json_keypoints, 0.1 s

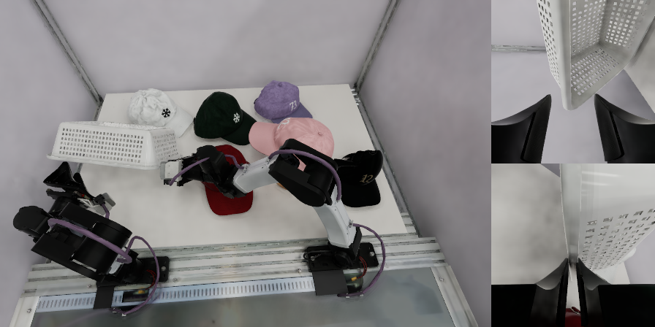R 296 199 124, 33 93 -16, 71 -14 69, 10. L 243 456 188, 98 -21 2, 1 -3 -100, 54. Camera -190 -9 841, 55 -3 -84, -7 -100 0
{"right": {"points": [255.9, 88.0, 143.6, 285.4, 201.4, 114.1, 306.7, 197.3, 134.6]}, "left": {"points": [126.2, 481.8, 186.4, 243.8, 454.9, 151.4, 243.1, 457.5, 225.5]}}

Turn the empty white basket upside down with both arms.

{"right": {"points": [255.3, 88.4, 142.0, 288.8, 200.7, 114.7, 303.2, 198.0, 128.3]}, "left": {"points": [118.5, 484.9, 193.1, 234.8, 457.0, 154.1, 236.1, 458.7, 229.2]}}
